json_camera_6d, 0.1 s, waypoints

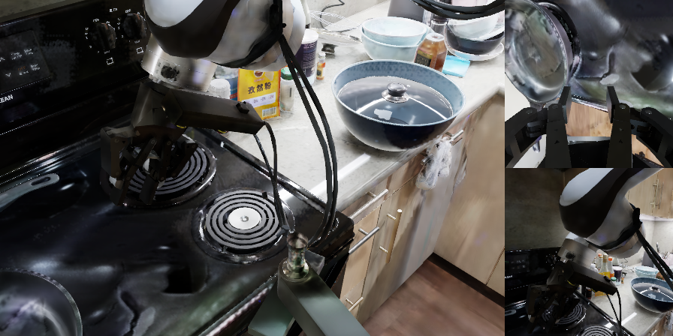R -161 37 639, -38 87 31, 65 2 76, 42. Camera 667, 0 -78 -63
{"arm": {"position": [-0.161, 0.037, 0.639], "rotation": [-0.652, -0.490, 0.579, 0.655, 0.021, 0.756], "gripper": 0.042}}

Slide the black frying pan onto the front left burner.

{"arm": {"position": [-0.120, 0.005, 0.622], "rotation": [-0.566, -0.510, 0.647, 0.714, 0.089, 0.695], "gripper": 0.042}}
